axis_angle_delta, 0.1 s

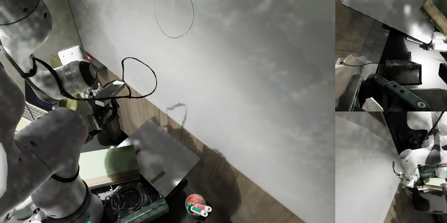R 275 227 100, 9 -30 -95, -93 -37 3, 89. Camera 31 -362 757, 50 51 -70, 71 -70 0

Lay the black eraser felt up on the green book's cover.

position: 1.3 1.2 -0.3; rotation: -0.84 -0.54 0.10 10.6; gripper: 8.9
